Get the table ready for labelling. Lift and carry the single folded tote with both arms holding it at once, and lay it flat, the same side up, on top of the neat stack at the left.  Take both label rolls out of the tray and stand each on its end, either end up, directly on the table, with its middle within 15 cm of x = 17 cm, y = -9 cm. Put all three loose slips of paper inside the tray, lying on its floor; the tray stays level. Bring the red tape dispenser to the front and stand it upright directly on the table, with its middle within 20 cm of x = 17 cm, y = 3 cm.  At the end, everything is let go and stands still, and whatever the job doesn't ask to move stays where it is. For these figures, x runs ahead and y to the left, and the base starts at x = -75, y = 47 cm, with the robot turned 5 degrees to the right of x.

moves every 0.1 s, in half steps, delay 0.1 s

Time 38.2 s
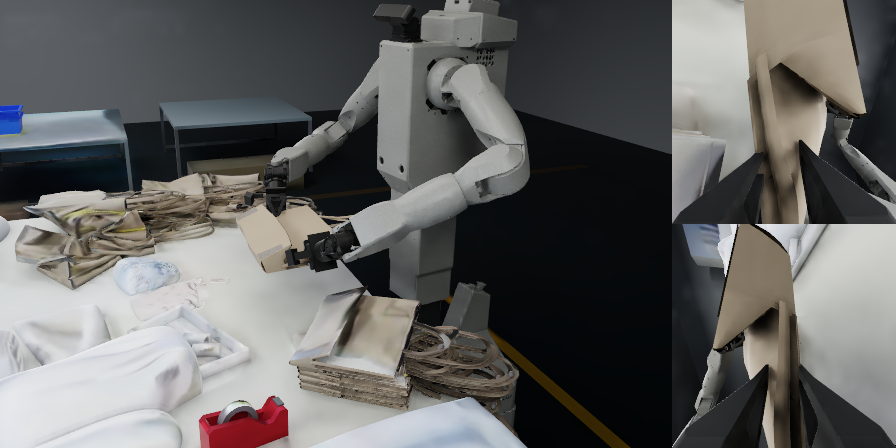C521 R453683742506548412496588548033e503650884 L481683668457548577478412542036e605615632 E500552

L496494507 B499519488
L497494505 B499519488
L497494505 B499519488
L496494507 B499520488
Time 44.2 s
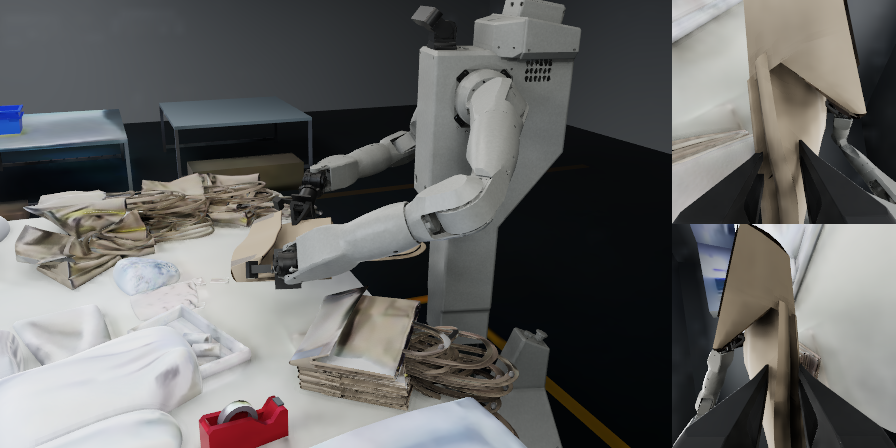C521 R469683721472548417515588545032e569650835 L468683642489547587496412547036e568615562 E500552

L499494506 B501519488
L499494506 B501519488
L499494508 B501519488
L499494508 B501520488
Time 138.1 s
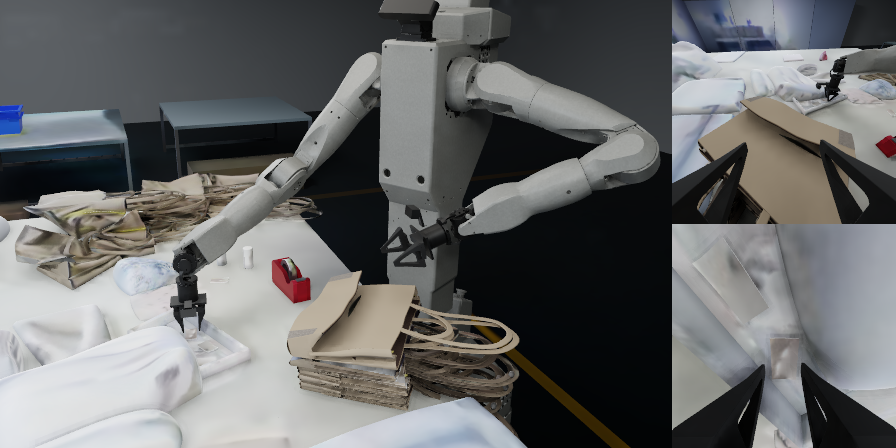C521 R396742668502600497402501480042e467650741 L534668629409532473472501596085e681605629 E500552

hold
R500502500
R500504500
R499508498
R499512498
R502514499
R503514497
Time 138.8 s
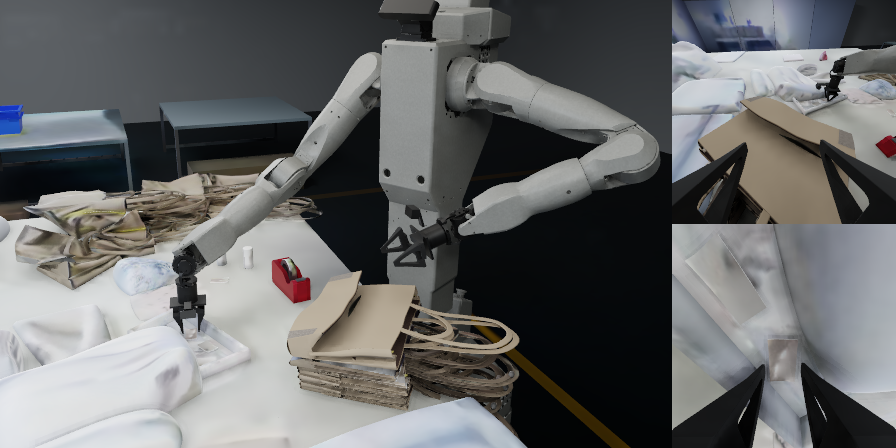C521 R395743668502600497402501480042e467649739 L534668629409532473472501596085e681605629 E500552

R503512497
R502508496
R503508497
R503506497
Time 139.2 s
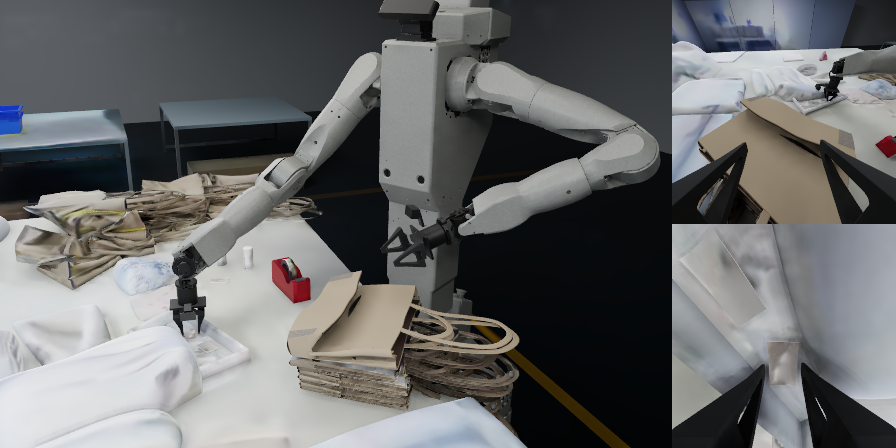C521 R395744667501600497402501480042e467649738 L534668629409532473472501596085e681605629 E500552

R502504499500500500485
R503504500500500500485
R501506502501500502491
hold
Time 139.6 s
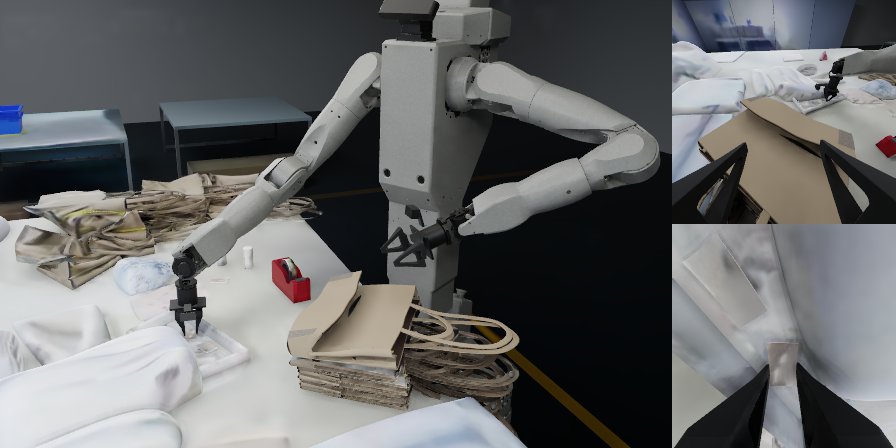C521 R395744667502600496402501480031e467648737 L534668629409532473472501596085e681605629 E500552

hold
hold
R500502500500500500506
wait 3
R500494500
R500488500
R501482502500490500500
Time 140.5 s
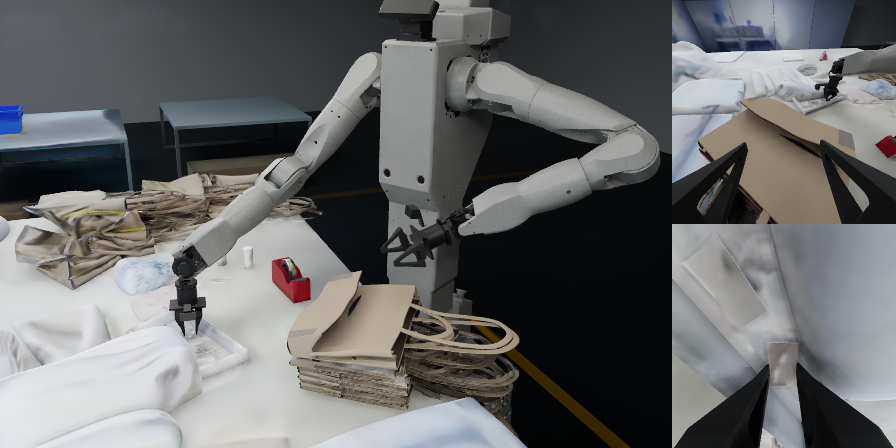C521 R395744666501600496402500480031e467648738 L534668629409532473472501596085e681605629 E500552

R499478506502480499500
R493482511501464502500
R490484510501454502500
R493482508501452502500
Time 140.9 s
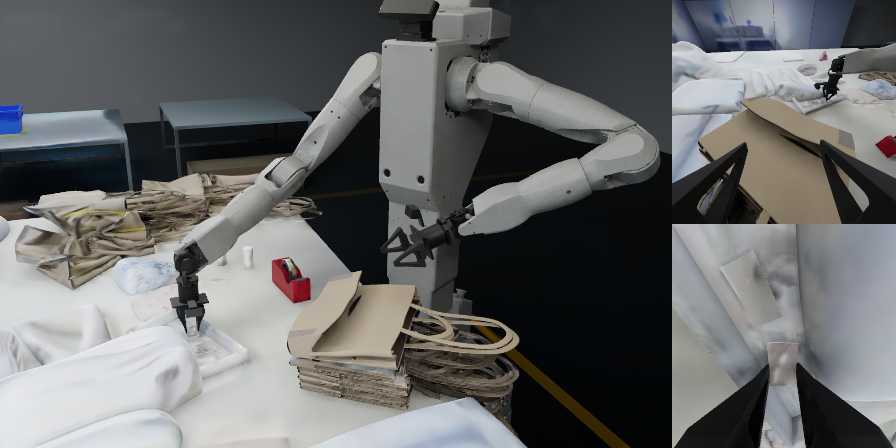C521 R397740665502600496409500458031e466649741 L534668629409532473472501596085e681605629 E500552

R495482507500452500500
R494488505498462501500
R492496509501470502500
R492504509501484502500
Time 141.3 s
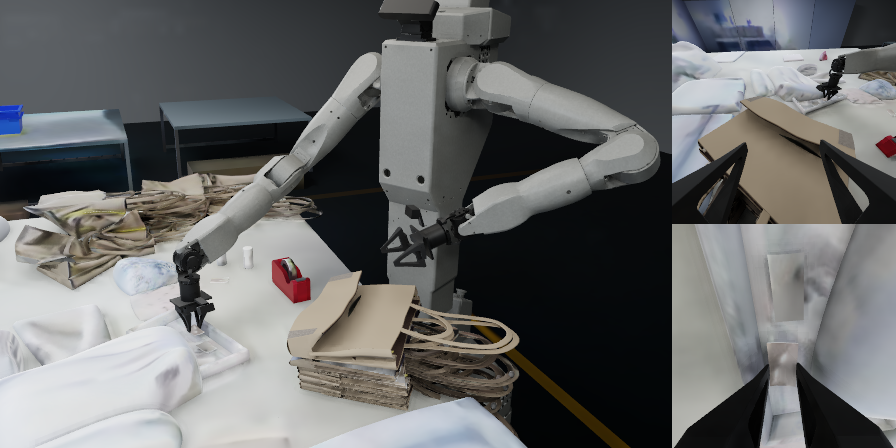C521 R398740665503600496423500436031e465649743 L534668629409532473472501596085e681605629 E500552

R492510506
R494516505
R498518504
R502512499
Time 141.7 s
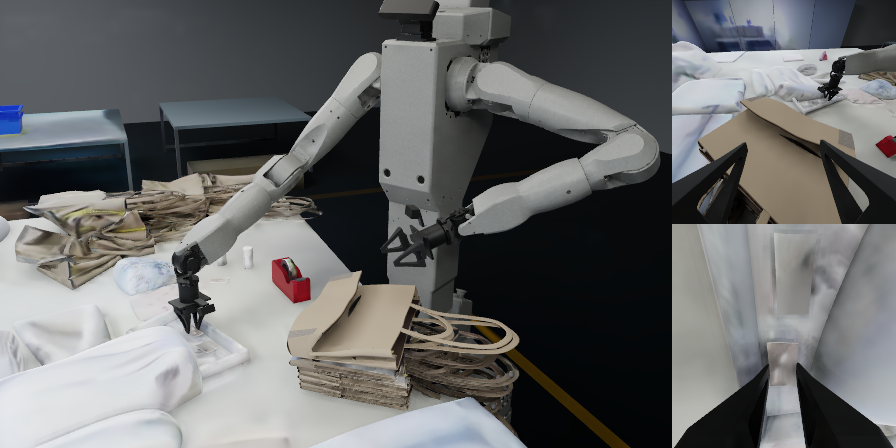C521 R397743667502600497425499433031e464648743 L534668629409532473472501596085e681605629 E500552

R502506496
R499500498500498500514
R497500500500498500511
R497500503503498500507
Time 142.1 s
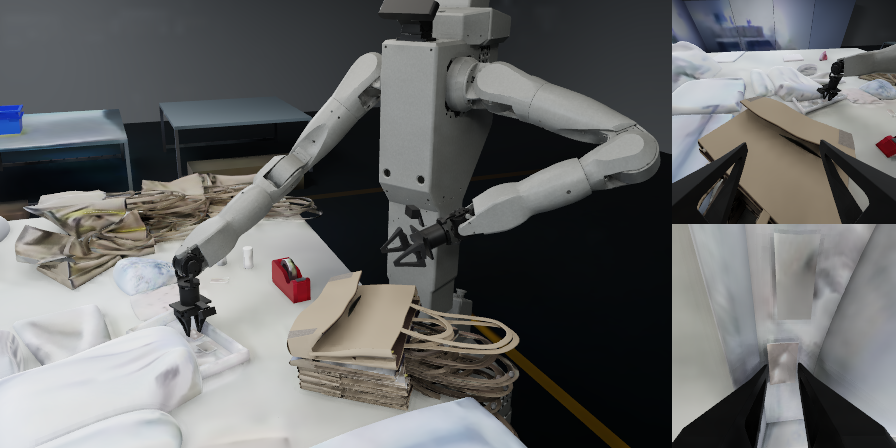C521 R397744666502600496426499433041e465648741 L534668629409532473472501596085e681605629 E500552

hold
hold
R499496498
hold
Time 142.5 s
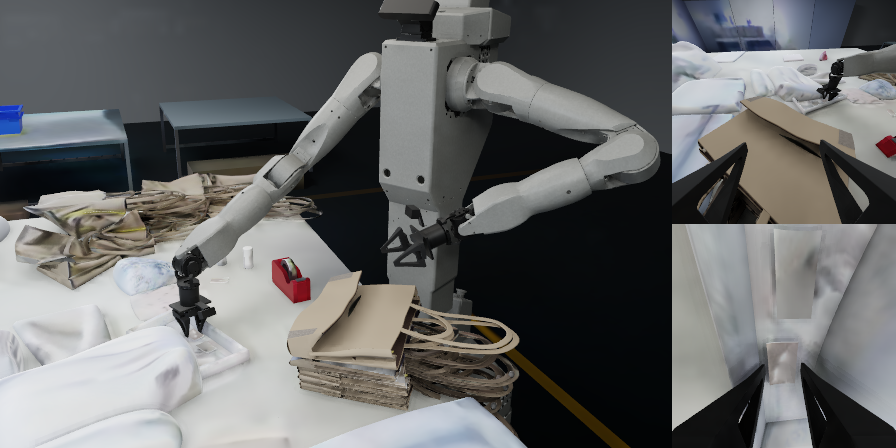C521 R397744666502600497426500433041e465648741 L534668629409532473472501596085e681605629 E500552

hold
hold
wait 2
R500486503
R498472501
